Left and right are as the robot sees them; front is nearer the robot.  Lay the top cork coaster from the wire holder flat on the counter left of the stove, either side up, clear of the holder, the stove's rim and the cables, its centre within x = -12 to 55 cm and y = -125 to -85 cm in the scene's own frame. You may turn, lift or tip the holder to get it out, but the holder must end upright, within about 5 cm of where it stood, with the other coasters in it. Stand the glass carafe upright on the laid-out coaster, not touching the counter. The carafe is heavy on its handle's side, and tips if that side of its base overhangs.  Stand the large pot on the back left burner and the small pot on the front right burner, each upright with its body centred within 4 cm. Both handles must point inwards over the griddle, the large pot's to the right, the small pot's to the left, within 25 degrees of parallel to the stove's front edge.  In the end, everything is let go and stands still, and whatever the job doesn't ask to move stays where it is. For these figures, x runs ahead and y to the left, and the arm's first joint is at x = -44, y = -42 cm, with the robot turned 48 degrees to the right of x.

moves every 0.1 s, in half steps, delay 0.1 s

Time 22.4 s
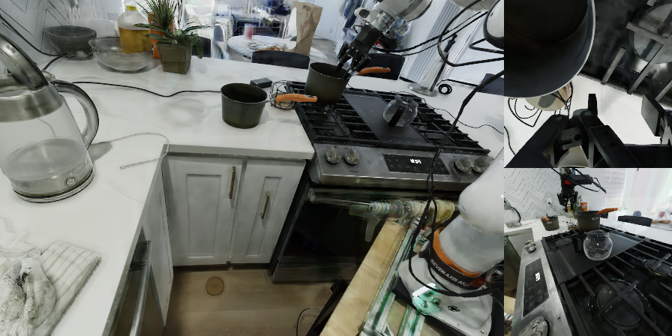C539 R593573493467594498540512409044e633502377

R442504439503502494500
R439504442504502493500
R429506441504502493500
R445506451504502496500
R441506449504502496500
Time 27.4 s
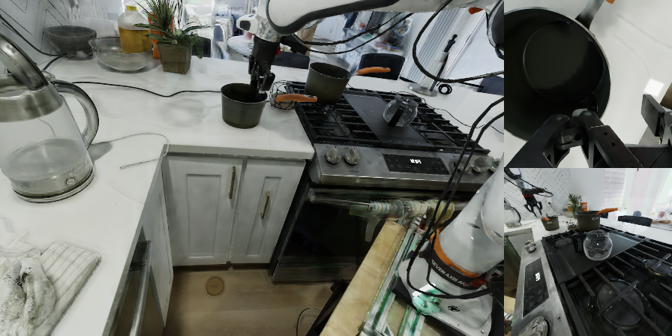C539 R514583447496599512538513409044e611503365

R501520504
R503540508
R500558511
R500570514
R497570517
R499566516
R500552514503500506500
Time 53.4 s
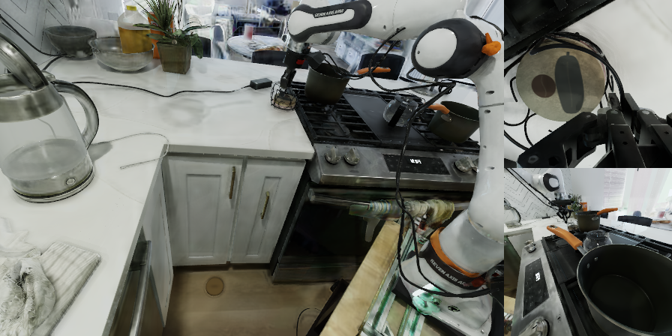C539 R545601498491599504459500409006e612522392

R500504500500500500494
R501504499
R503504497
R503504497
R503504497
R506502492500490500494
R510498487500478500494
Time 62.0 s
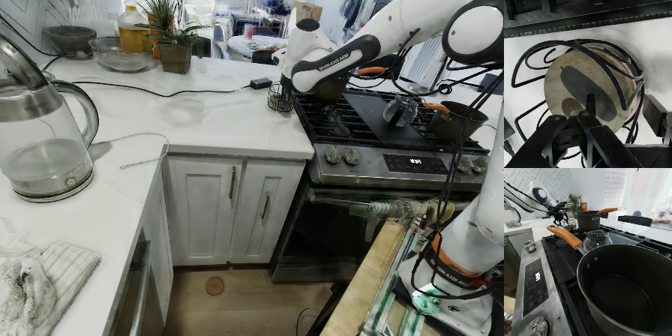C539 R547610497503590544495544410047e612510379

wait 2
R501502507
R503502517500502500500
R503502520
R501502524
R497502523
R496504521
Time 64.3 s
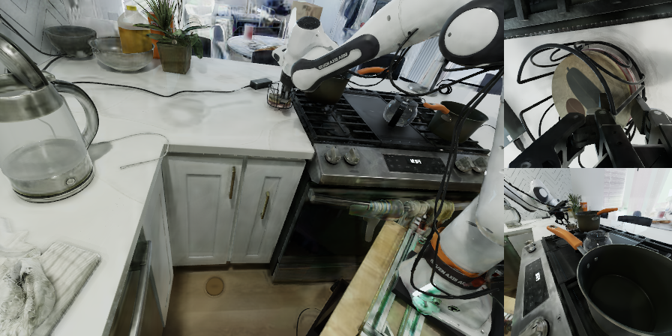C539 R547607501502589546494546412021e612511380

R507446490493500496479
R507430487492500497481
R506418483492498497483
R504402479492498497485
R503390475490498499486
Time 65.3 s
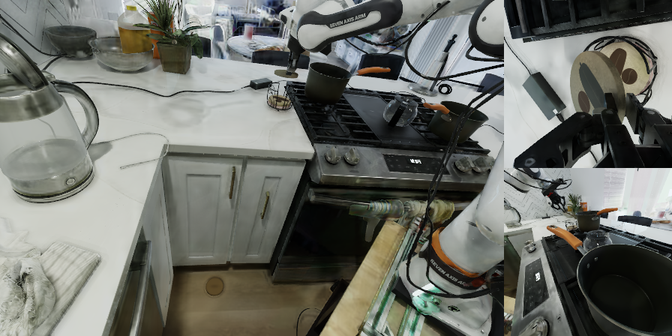C539 R547577500504588547492548412013e616505373

R499500484490496499490
R499504484490494499490
R497502486490494499490
R497500489492496500490
R497496494
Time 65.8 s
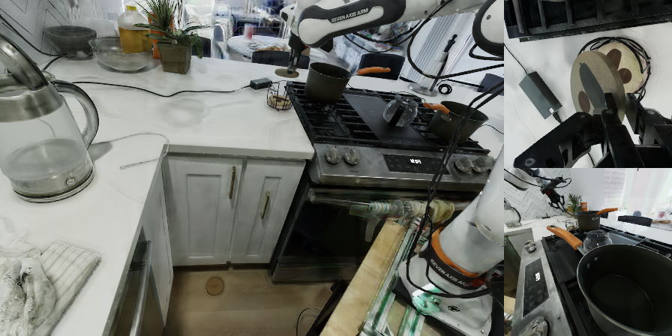C539 R548576498504589545493545411013e616504373

R499496499
hold
hold
hold
hold
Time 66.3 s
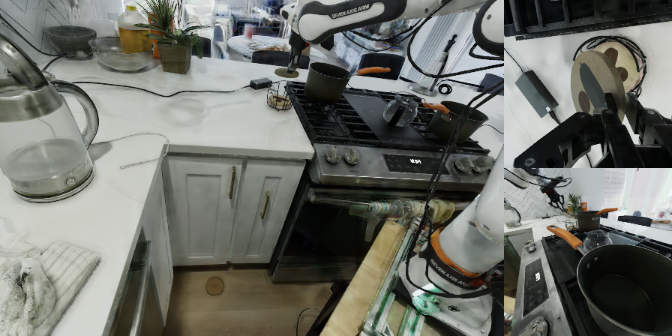C539 R547576497503590543494543410013e617504372

R494506475507498499490
R487510448514496500490
R483512421520494500490
R484512400525494500490
R489508390527494501490
R493508383528492503490
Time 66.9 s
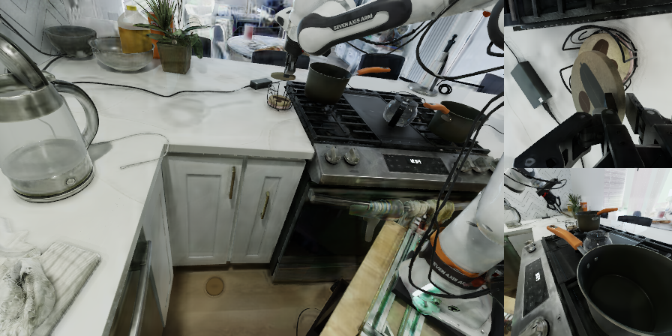C539 R543578488503586550499550414013e619501367

R497508381527492504490
R499510383525492506490
R497522384524492507490
R496532388524490507490
R494538393524490507490
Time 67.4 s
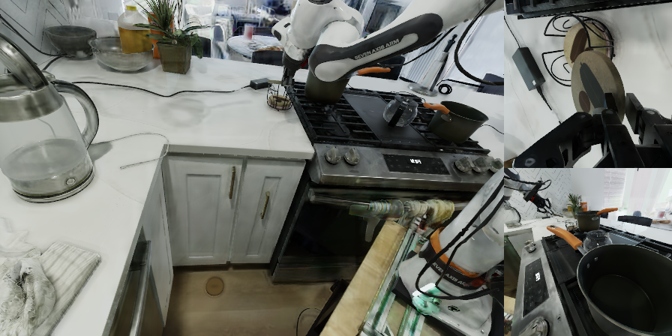C539 R540580473502579562503562421013e623496357

R494556407520492508490
R496572419517492508490
R497580432514494508490
R497588446510494507490
R494594455507494510490
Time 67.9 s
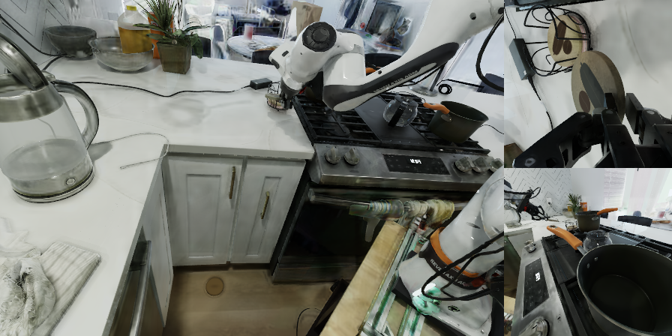C539 R539591460500571571506571429013e625494353

R490590465504494510490
R489586469503494508490
R489580472501494507490
R487568476501494507490
R487562476500494508490
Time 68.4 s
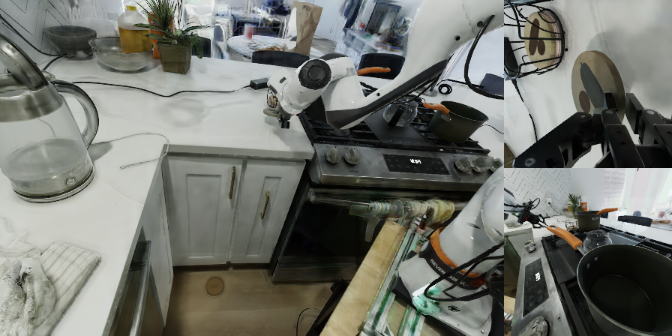C539 R539607457498568574507573432013e621496357

R489542477499496507514
R489528480499496507508
R489514480499496507508
R489508483499496507500
R489508483499494507500
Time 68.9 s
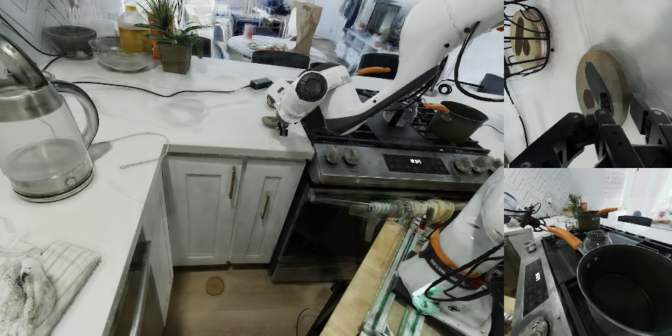C539 R539611457498568573506573432022e619497359

R489508483499494507500
R493508484500496506500
R500508489
R503506492
R504502496
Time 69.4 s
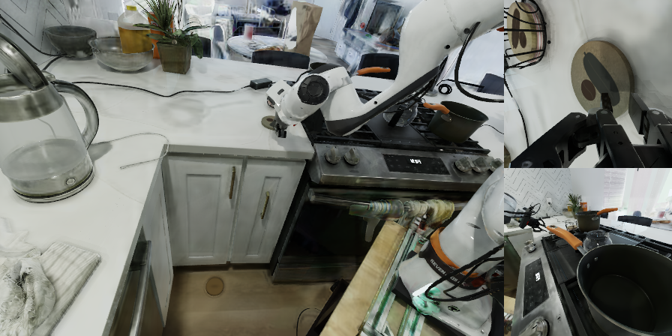C539 R538612455495568573506574433020e619497359

hold
hold
R503498489
R503500480
R504494467
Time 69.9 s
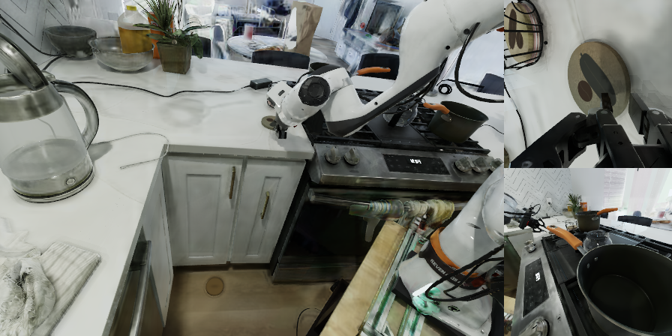C539 R538613454495568573505573432020e619497358

R506486460
R508462458
R510440459
R514426460
R517418460
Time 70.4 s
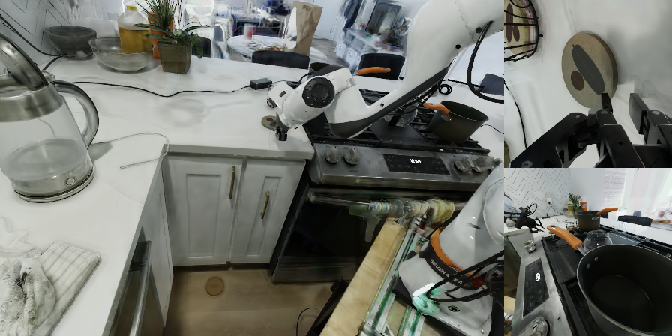C539 R537610448492568573505573432020e621496355

R521438470501504493500
R521460479501502493500
R521482487500502492500
R518494493499502490500
R516498496499504490500
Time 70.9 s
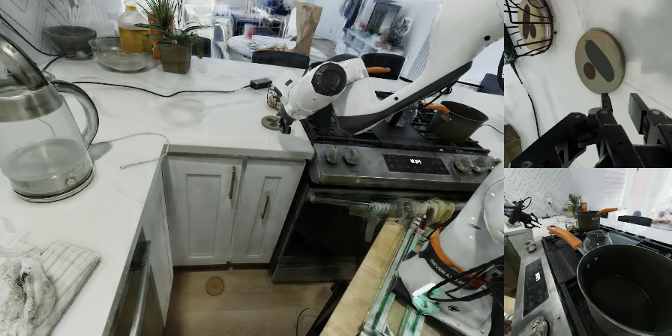C539 R537601444491567573503574433020e627493349

R514496497500504492500
R510494499501502493500
R507494499
R506496500
R504498501
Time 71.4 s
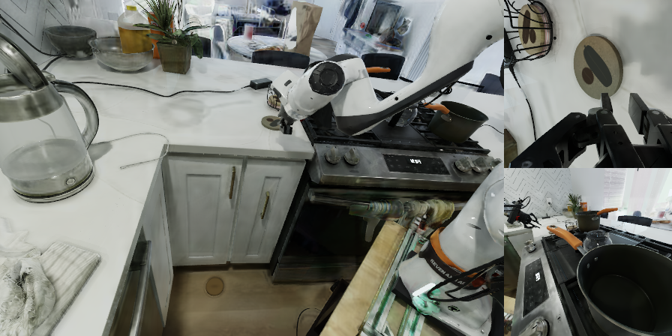C539 R538601444494568573505574432020e627493349

hold
hold
hold
hold
hold
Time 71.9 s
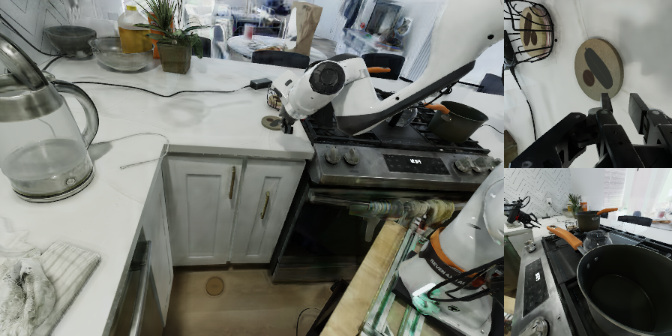C539 R539601444495568573506574433020e627493348

hold
R518496507496510501537
R540492514492520503537
R566486521487534501534
R583480527486540500524
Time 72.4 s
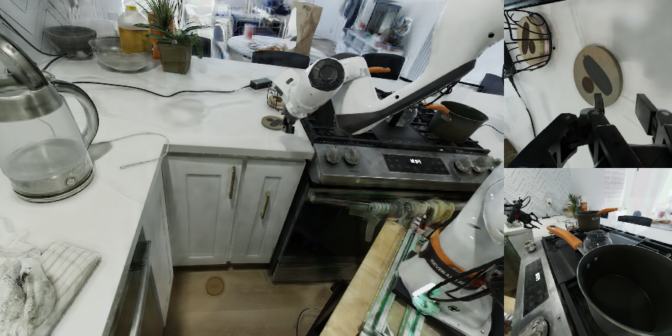C539 R542601445499570572501572430038e628493348

R565482520489532500515
R568480523490534501505
R574480525489538503500
R558484524490530501500
R562480528490532504500
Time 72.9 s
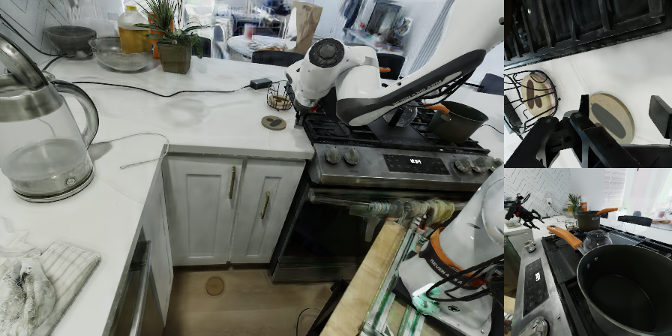C539 R556598448515575564483566426057e631492346

R568480531489538506500
R555482527490532504500
R561480532492534506500
R568478534490538507500
R555482530492530506500
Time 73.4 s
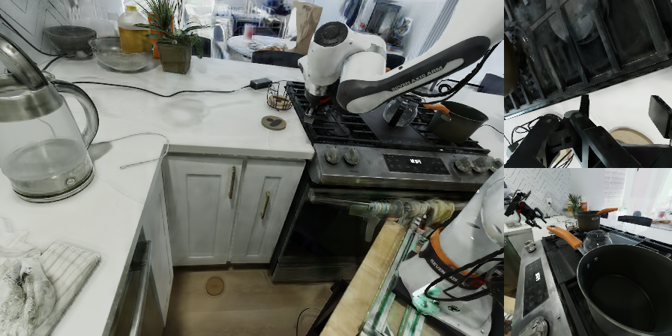C539 R570596452526581553463559428057e634491346

R561478532492534508500
R568478534492538508500
R554482528493532507500
R561480532492534508500
R568478534492538511500
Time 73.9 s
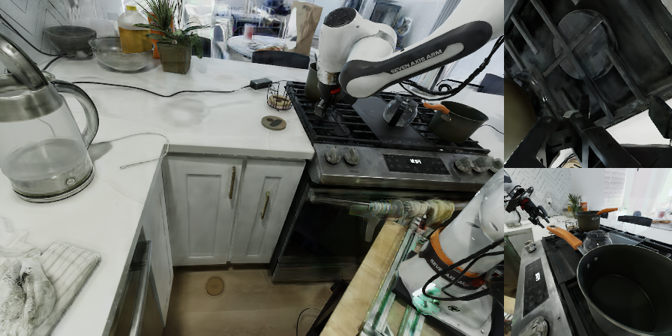C539 R582593456532585541446552434057e636491346

R555480530494532508500
R562478534494536508500
R569478532493538510500
R554482528494532508500
R562480534493536510500
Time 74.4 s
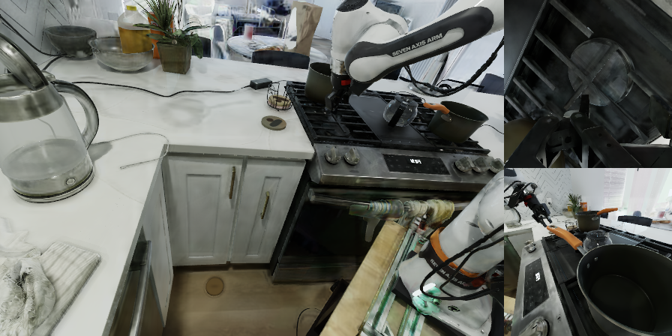C539 R594590460534589531431546444057e637491347

R569480535492540511500
R555482532494534508500
R562482537494538508500
R568484540493542510500
R552488535493534507500
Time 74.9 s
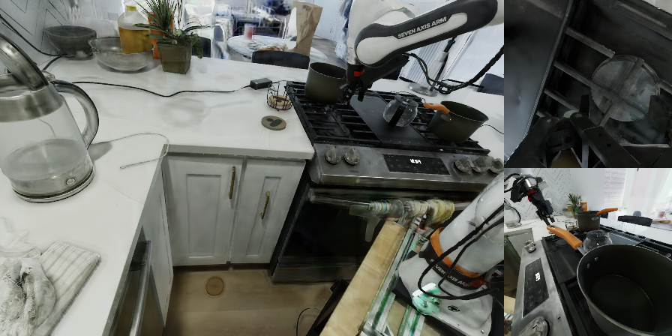C539 R606587463533593519417538458057e639491348

R561488544494538508500
R566488544493542510500
R555492541494536506500
R564488544496540507500
R569488547494544508500
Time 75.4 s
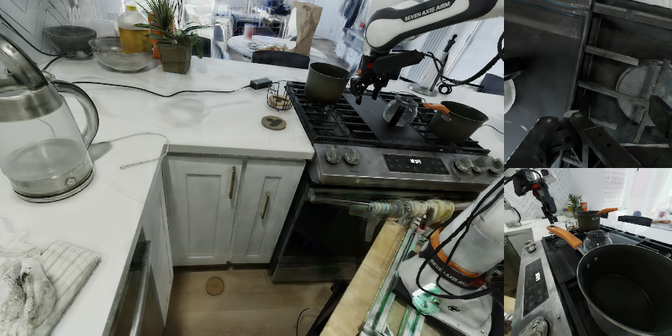C539 R619584467528596507407529477057e639492351

R555490541494538506500
R565488545496542507500
R569488547494546508500
R557490542496540504500
R566488547496544507500
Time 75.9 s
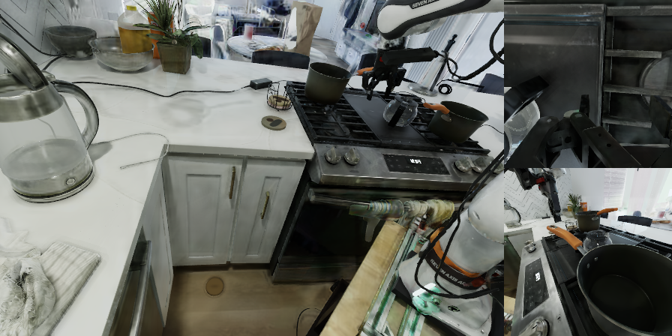C539 R630581470521598499402521495057e639493355

R571488548496546507500
R559490542496540504500
R569488547497544506500
R574488548497548506500
R561490544499540504500
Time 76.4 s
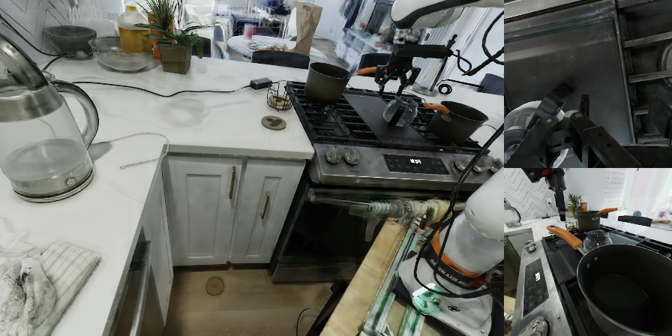C539 R641579474512599493402513516057e640494360

R571488545499544504500
R575488547500546506500
R562490542500540503500
R564492541500540503500
R558494538500538503500
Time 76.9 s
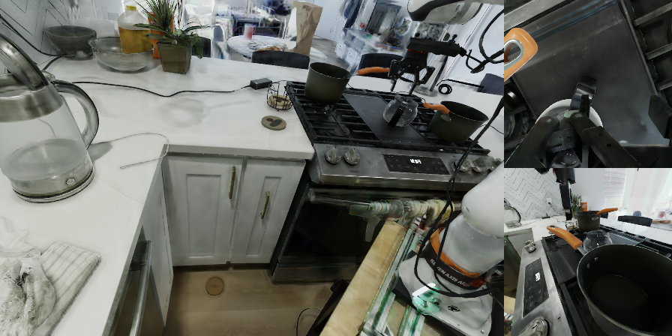C539 R653576479503600492407506537057e641496365

R554494537500536503500
R550494535499532501500
R537498528499526499500
R531498528497522497500
R528500525497522497500
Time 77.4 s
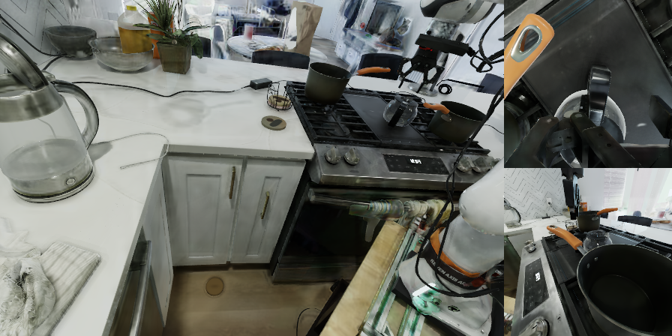C539 R661574482496600493414500550057e642497368

R528500525497520497500
R530500524497520497500
R531500523497520497500
R531500523497520497500
R528500523497520497500
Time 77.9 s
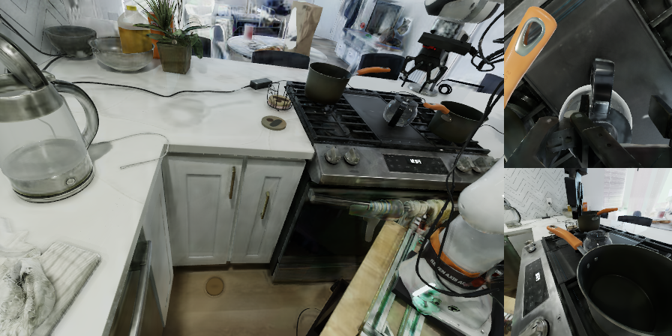C539 R664573483493600494418498557057e643498370

R523502520496516496500
R517504517497514494500
R513504518496512493500
R511506517496510493500
R511504517496510493500
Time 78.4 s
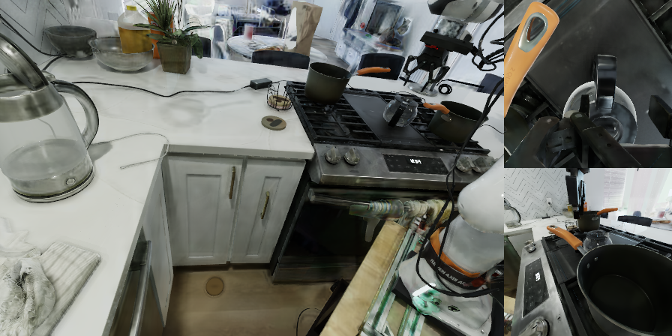C539 R666573484492600494420497560057e643499372

R511506514497508494500
R507504510499506496500
R504502504
hold
R497496497
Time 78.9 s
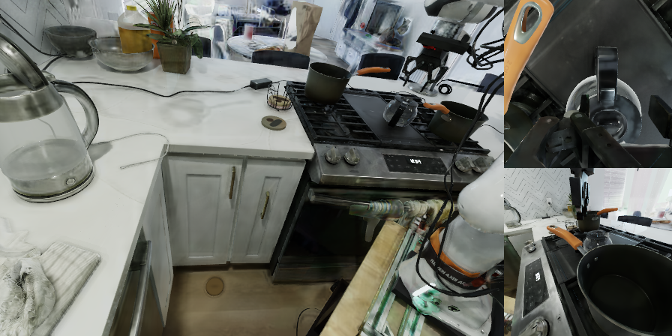C539 R667574486494600493422500563057e643500374

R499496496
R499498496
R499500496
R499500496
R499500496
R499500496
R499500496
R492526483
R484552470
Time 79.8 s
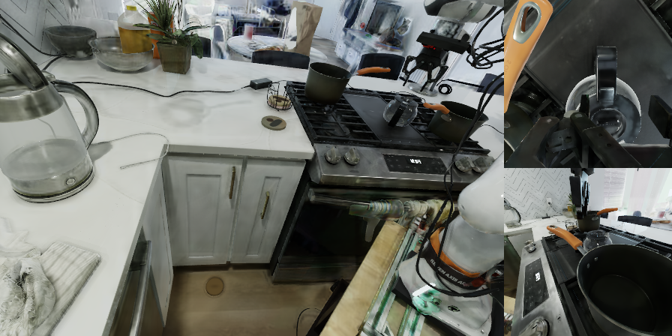C539 R667574486495600493422500563057e642500374

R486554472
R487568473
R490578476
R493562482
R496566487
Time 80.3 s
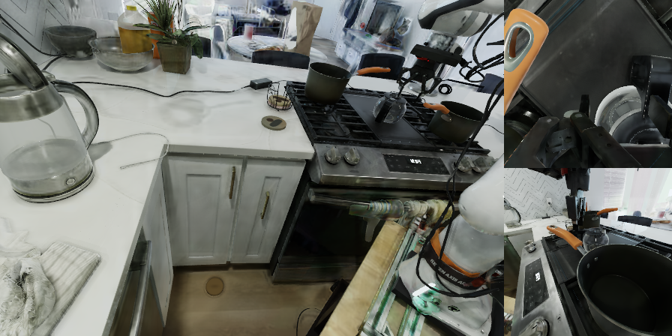C539 R664586481493599491422500563057e642499372

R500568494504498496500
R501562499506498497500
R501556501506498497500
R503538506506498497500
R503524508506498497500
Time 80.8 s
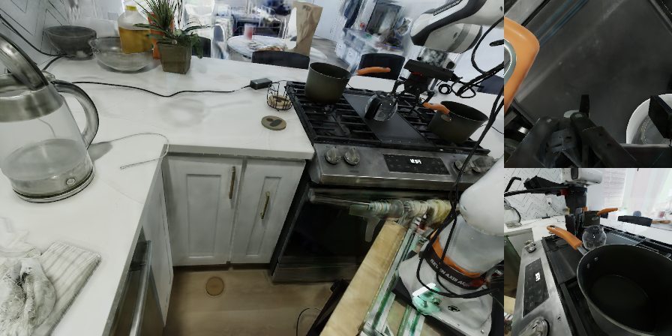C539 R664595479493599490422501563057e642499372

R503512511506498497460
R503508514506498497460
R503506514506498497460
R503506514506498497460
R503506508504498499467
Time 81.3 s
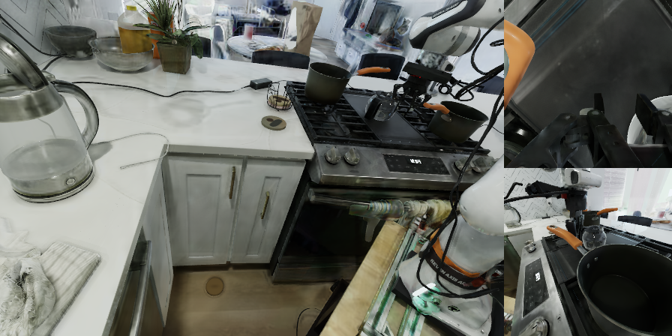C539 R664597480494599492422500563028e642499372

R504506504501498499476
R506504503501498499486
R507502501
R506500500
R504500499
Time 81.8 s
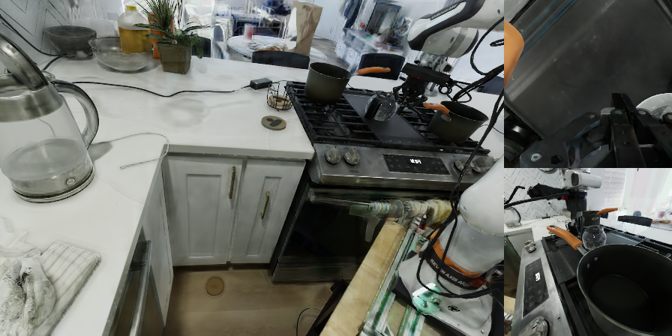C539 R664598481495600493422500563000e642499372

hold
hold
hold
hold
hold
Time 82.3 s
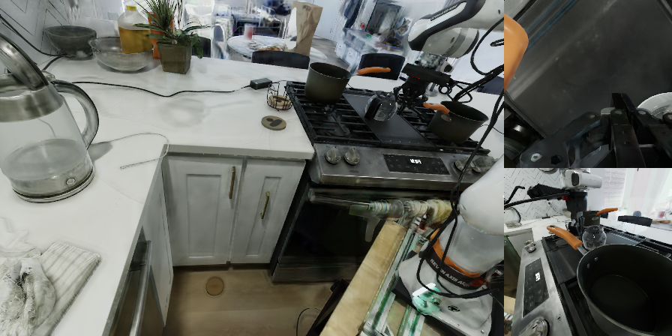C539 R664598481495600493422500562000e642498372

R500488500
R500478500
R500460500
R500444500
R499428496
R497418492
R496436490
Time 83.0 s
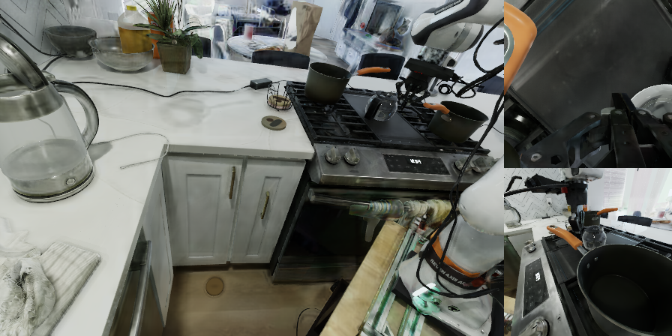C539 R665592482495600495421499561000e642498370

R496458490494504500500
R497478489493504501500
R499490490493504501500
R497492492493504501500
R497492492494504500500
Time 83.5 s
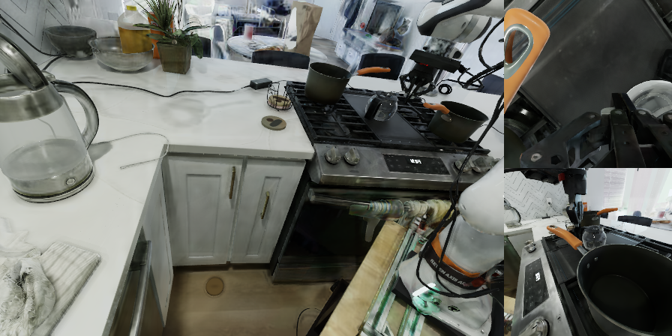C539 R665586481495600495421499561000e643497369

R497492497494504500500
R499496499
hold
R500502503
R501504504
